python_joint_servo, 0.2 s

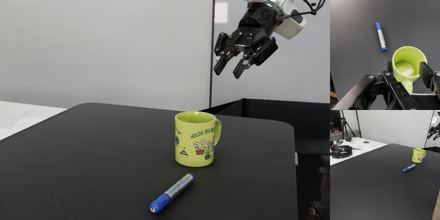R joints -43 33 -22 -104 48 94 28, 379 -374 191, 34 68 -65, 90 -43 2, 45. Camera 264 328 316, 32 -90 -29, -94 -34 0
arm.servo_j([-0.745, 0.575, -0.383, -1.819, 0.830, 1.634, 0.492])
arm.gripper.move(0.045)

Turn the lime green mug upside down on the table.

arm.servo_j([-0.854, 0.803, -0.336, -1.606, 0.902, 1.527, 0.487])
